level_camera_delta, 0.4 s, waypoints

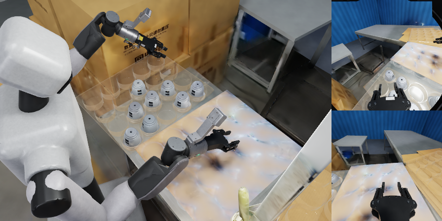R 233 810 532, 82 38 43, 48 -4 -88, 41. L -13 780 977, 85 51 -9, -16 10 -98, 41. Camera 1045, 0 78 63, 100 0 0

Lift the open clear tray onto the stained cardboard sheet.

R420546626483489517499 L447547564515530543499
